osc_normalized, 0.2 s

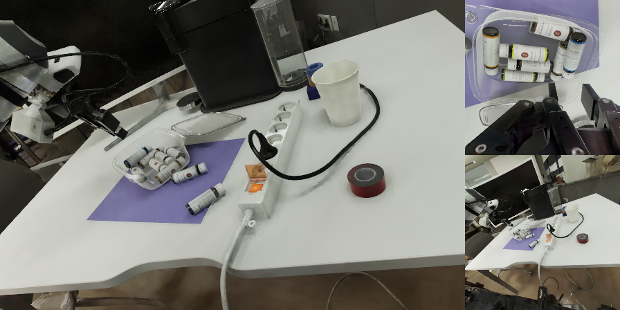R 569 95 135, 41 -4 -91, 42 89 15, 33. Camera 35 -421 374, 76 39 -52, 21 -90 -38

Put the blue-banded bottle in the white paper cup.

[0.017, 0.017, -0.032, 0.003, -0.020, -0.017, 0.25]
